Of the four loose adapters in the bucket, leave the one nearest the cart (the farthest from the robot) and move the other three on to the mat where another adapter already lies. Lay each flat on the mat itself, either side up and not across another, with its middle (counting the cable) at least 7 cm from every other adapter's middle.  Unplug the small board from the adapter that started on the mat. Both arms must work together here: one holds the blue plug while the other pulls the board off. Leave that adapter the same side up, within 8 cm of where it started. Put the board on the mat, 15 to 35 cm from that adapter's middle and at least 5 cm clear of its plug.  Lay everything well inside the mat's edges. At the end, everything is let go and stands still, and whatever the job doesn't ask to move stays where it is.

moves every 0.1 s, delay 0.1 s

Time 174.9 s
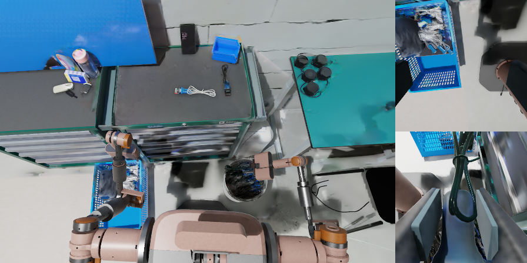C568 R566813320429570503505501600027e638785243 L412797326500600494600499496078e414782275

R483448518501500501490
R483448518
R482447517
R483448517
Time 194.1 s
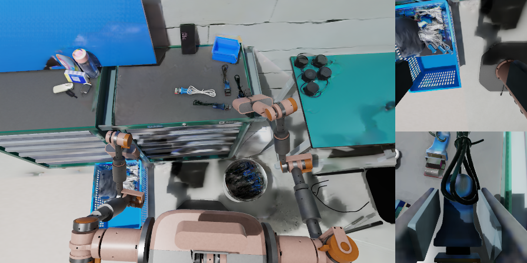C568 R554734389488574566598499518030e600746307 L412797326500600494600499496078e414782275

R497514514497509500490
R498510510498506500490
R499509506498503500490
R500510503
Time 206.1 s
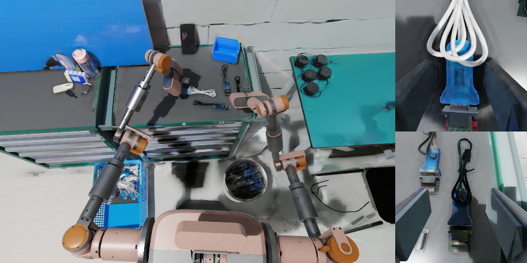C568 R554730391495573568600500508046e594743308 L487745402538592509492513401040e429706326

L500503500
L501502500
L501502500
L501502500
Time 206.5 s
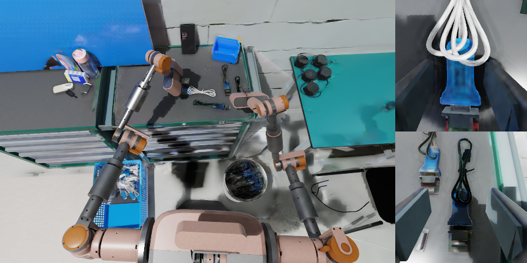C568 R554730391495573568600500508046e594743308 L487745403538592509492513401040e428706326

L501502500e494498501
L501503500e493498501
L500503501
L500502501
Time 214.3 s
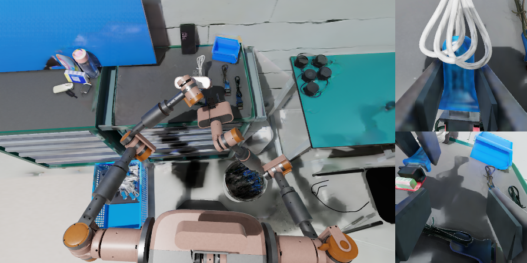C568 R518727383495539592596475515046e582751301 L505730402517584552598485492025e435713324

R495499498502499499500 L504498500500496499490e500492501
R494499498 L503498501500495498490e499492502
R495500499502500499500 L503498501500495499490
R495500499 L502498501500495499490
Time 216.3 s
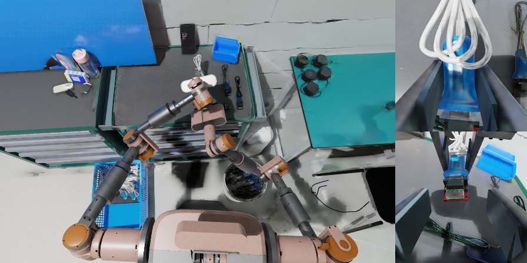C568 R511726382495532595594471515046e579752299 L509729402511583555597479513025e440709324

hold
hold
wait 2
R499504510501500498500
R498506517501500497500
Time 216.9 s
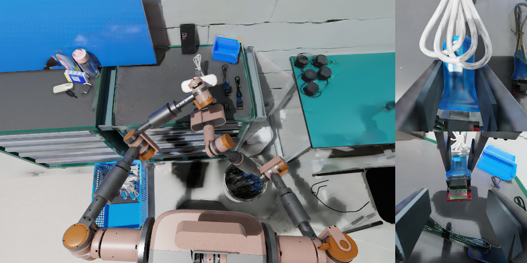C568 R510727383495532595594470516046e579752299 L509729402510583555597479514025e440709324

R499507517501501497500
R500504510
R500503508500500498500
R499503509
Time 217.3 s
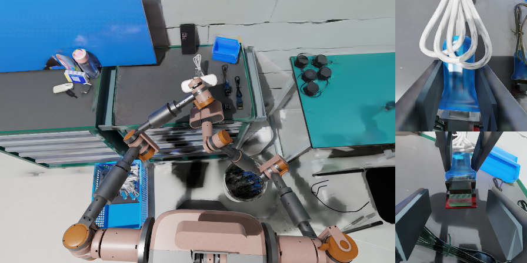C568 R510729388496531595593467515046e579752300 L509729402510583555597479514025e440709324

R499503509501500499500e496502497
R499503507e496503496
R500504506500501499500
R500503506
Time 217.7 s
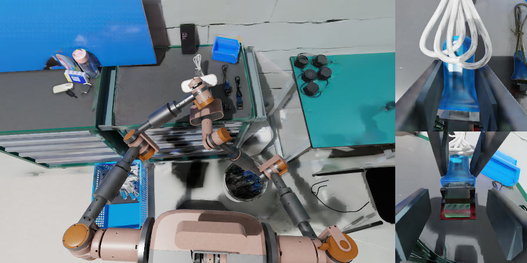C568 R510730391497531595593465514046e579751299 L509729402510583555597479514024e440709324

R499502507500500498500
R499501506
R500501503
hold
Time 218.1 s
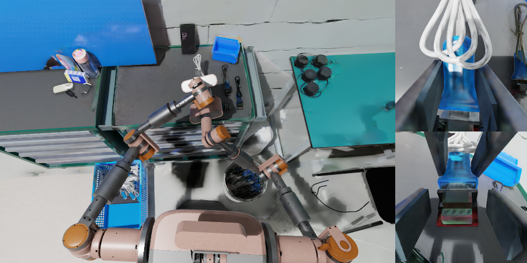C568 R510731394498531595592464513046e579751300 L509729402510583555597479514024e440709324

hold
hold
R499500500500500500460
R499500499500500500460
R500500500500500500470
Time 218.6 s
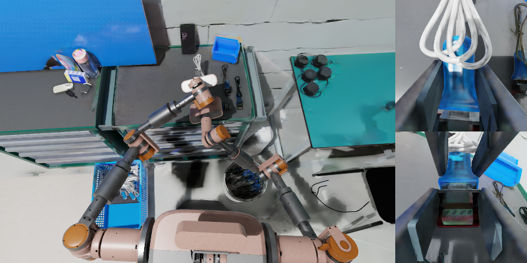C568 R510731394498531595592464514030e579751300 L509729402510583555597479514024e440709324

R500500500500500500471
R500500500500500500471
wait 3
R500500498
R501501496
R502502494
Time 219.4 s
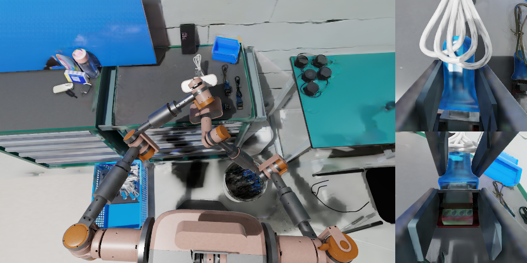C568 R510731393498531595592464513030e579751300 L509729402510583555597479514024e440709324

R502502493
R500501495
R500501495
R501501494
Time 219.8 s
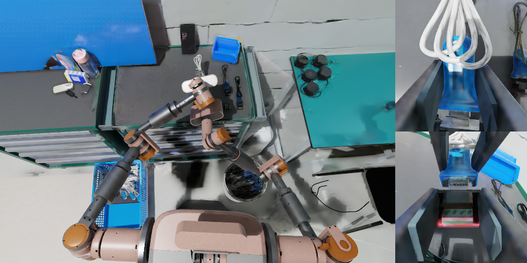C568 R511731391498530595592464513030e579752299 L509729402510583555597479513024e440709324

R502502494
R502502494
R501501494
R500501497
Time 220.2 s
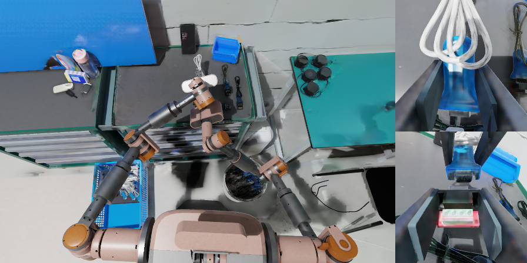C568 R510732388497530595592464514030e580753298 L509729402511583555597479513024e440709324

hold
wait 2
R496500498498499501490 L498502501500504502490
R491500497497497502490 L496503501499508503490
R489500496496496503490 L494503501499511503490
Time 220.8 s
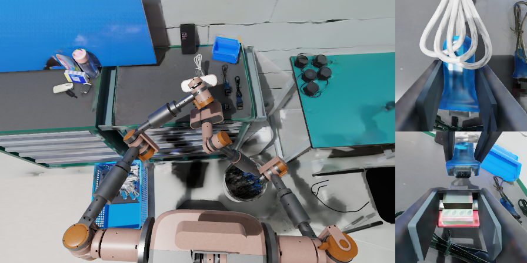C568 R509733387496533594592465516030e579754298 L508730402511583554598481508024e439709324

R487501495495495504490 L493503502499513504490
R488501496496496503490 L494503502499510503490
R488500496496496503490 L494503502499510503490
R487500496495495503490 L494503502499512504490
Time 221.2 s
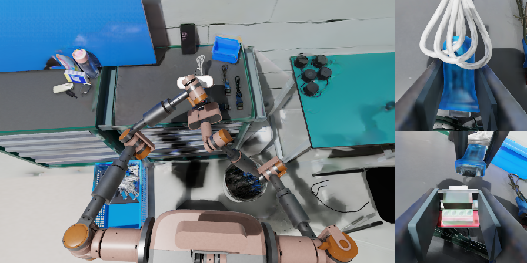C568 R504733385488538592592471524030e577753298 L506731403516585550599487491024e435709325

R489500496496496503490 L494503502498510503490
R489500496496496503490 L494503502498509503490
R486500495495495503490 L493503502499511504490
R488500496496496503490 L494502501499510503490
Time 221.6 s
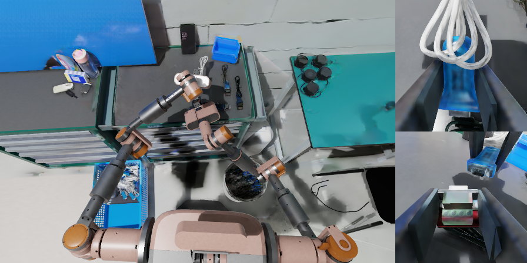C568 R499734384480543588592477532030e576752298 L504732403519587546596493474024e432707326

R488500496496496503490 L494503502499510503490
R487501496495496503490 L494503502499512504490
R488500497496496503490 L494503501499510503490
R488499496496496503490 L494502501499510503490
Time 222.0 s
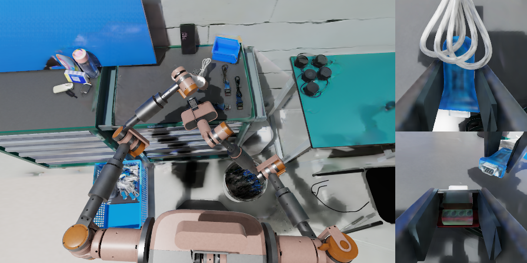C568 R494734382473548584591483539030e575750299 L501734404521588542591497459024e429706326

R487500495495496503490 L493503502498512504490
R489500496496496503490 L494502502498510503490
R489500497496496503490 L494502502499510503490e502499500
R487501496495495503490 L494503502499512503490e502500500
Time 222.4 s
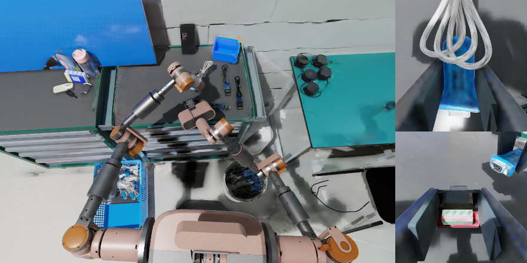C568 R489734381466551579589490545030e575747301 L498734405523590537583502444024e428704327

R489501496496496503490 L494503502499510503490
R490503496496497503490 L495503501498510503490
R488506496496496502490 L494503501498512504490
R490506497496496502490 L494503501499509503490
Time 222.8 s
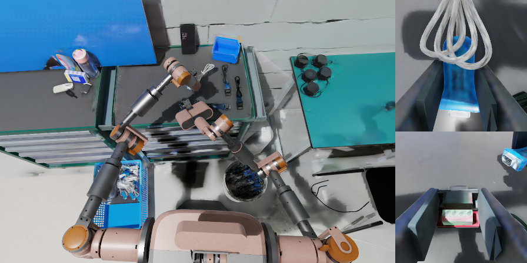C568 R484736379460554573586496550030e575746301 L495736406523592531572505431024e429703327

R494508498498498502490 L495504501499509503490
R496510499498499501490 L495504501499511503490
R496511499 L496504501498509503490
R498507499499499501490 L498502501499505502490
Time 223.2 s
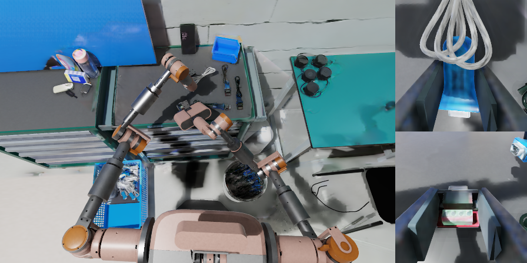C568 R482739379457556571585499552030e575747301 L493738406523594527560508421024e432702326

R499507500 L500504499499505501490
R500508500 L497506500499507502490
R500509500 L497507501499506502490
R500508500 L499506500499505501490e505501499
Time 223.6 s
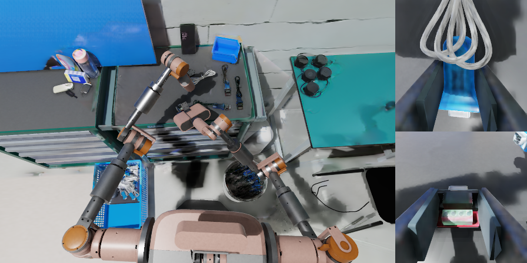C568 R481742378455556570585500553030e576749300 L492740407522595524553509416024e436703325

R500506500 L499505500499504501490
R500505500 L499505500
R500504500 L500505500500501500490
R500503500 L500505500e491500502
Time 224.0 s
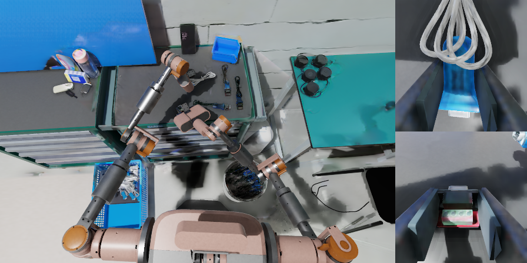C568 R481744378455556570585500553030e576750299 L491741407522595522550509414024e438703325

R500502500 L500505500e490498503
R500503500 L498504500500501501490
R500503500e504499503 L499504500
R500502500e504498504 L499504500
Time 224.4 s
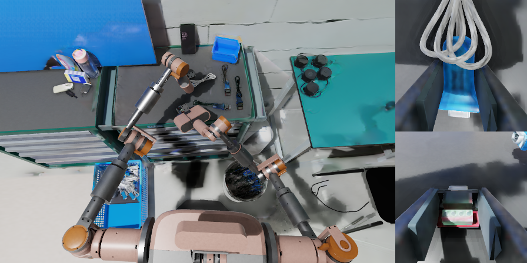C568 R481746378456556570585500553030e577751299 L491743406522595522549509413024e436703325

R500502500 L500503500
L500503500500501500490
Le494496501
L500502500e494495502
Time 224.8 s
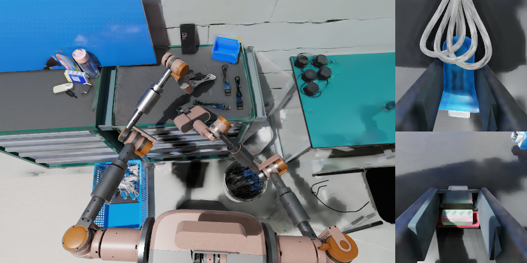C568 R481746378456556570585500553030e578750300 L491745406522595521548508413024e435704325

L498503500
L500502500
L501502500
L500502500
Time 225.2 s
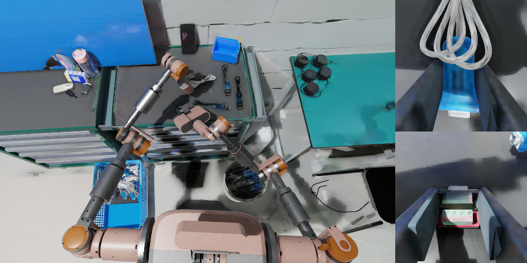C568 R481746378456556570585500553030e578750300 L491745407522595522548509413024e434704326

L500503500
L501503500
L500502500
L500502500
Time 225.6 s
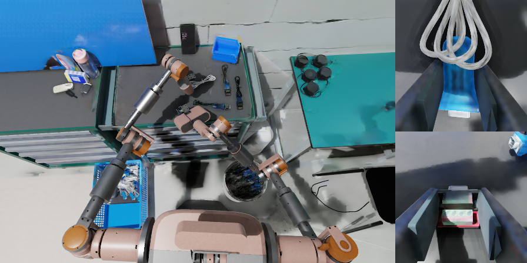C568 R481746378456556570585500553030e578750300 L491746406522595522548509413024e433704326

Le496497501
Le496496501
hold
hold
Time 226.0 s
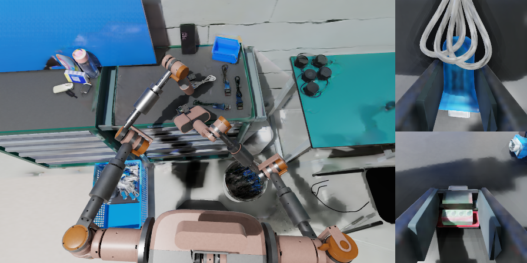C568 R481746378456556570585500553030e578750300 L491747407522595522548509413024e433704326

hold
hold
hold
R500500501500500500519 L500500500500500500519
R500500500500500500519 L500500500500500500519
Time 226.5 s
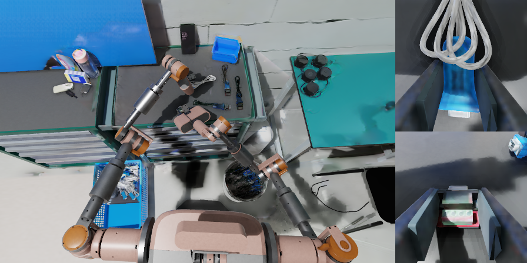C568 R481746378456556570585500553036e578750300 L492747407522595522548509413031e433704326

R500501500500500500512 L500500500500500500511
hold
hold
hold
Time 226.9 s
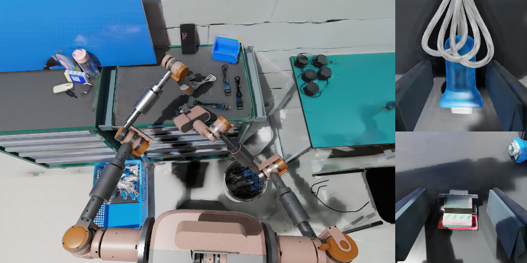C568 R481746378456556570585500553048e578750300 L491747407522595522548509413043e432704326

R502494498 L499495499
R503489497 L498489497
R502487496 L496487497
R503486496 L497486497
R503486496 L497487497
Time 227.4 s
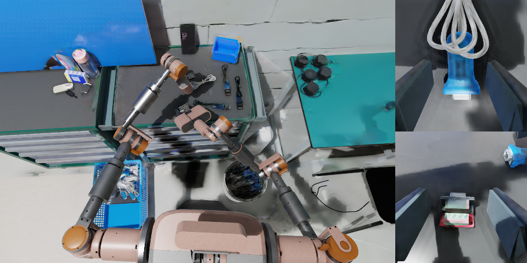C568 R482741377456556570585500553048e578749301 L490742405522595522548509413043e432703326

R503486496 L497487497
R503486496 L498487497
R502486495 L499486497
R501490497 L500491498
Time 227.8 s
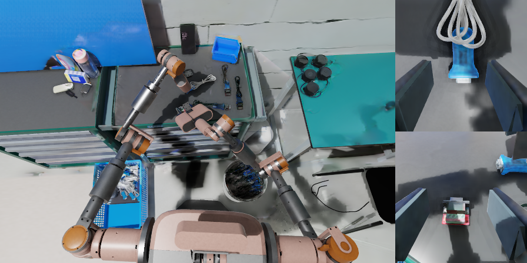C568 R484736375456556570585500553048e577747302 L488737404522595522549509413043e434703326

R500496499 L501497499
hold
hold
hold
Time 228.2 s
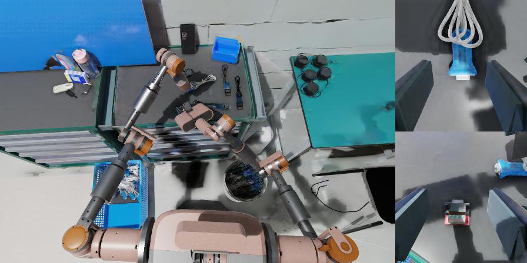C568 R484735375456556570585500553048e577746302 L488736404522595522549509413043e436703325

hold
hold
hold
hold
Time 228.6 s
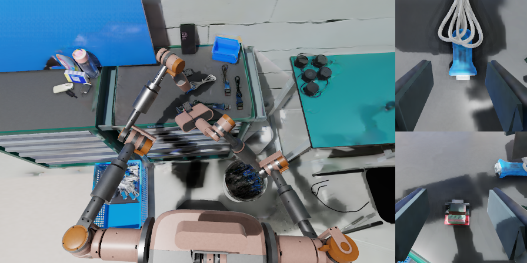C568 R484735375456556570585500553048e577746302 L488736404522595522549509413043e436703325

hold
hold
hold
hold
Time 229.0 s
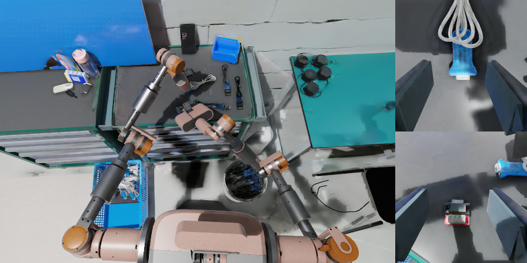C568 R484735375456556570585500553048e577746302 L488736404522595522549509413043e436703325

hold
hold
hold
hold
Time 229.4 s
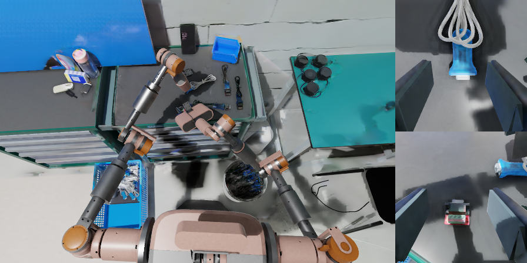C568 R484735375456556570585500553048e577746302 L488736404522595522549509413043e436703325

done
